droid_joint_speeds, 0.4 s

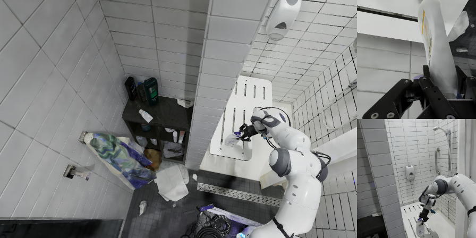R joints -2 63 6 -83 36 127 -134, 633 146 -99, -18 54 -82, -95 -31 0, 38. Camera -13 416 1217, 44 13 -89, 29 -96 1

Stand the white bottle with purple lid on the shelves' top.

[-0.02, -0.10, 0.01, -0.12, 0.00, 0.01, 0.00, 1.00]
